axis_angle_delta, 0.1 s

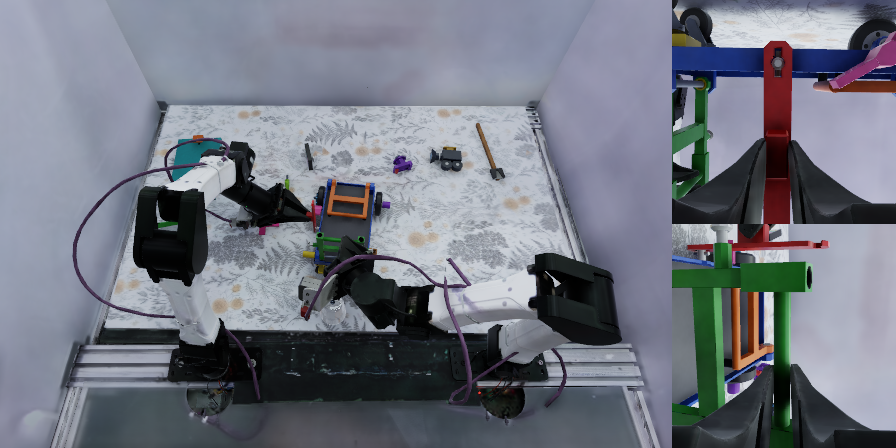R 206 26 167, 80 55 -23, 29 -3 96, 9. L 310 118 109, -10 -70 -70, 99 -13 -1, 11. Camera -194 36 937, 50 1 -86, 0 -100 -1

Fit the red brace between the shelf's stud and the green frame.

right gripper: 0.0
left position: -0.1 -0.6 0.0; rotation: 0.06 -0.25 0.97 0.5; gripper: 0.0
